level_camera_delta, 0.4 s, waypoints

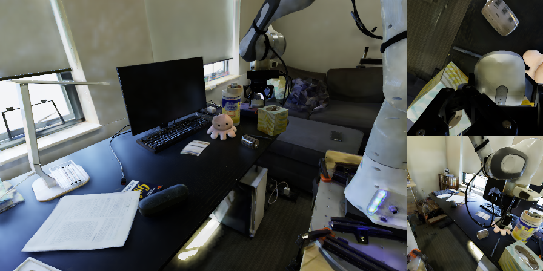R 248 323 984, 0 100 1, -99 0 17, 63. Camera 510, -2 44 90, 100 5 0

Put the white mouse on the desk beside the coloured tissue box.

R630511641499531501460
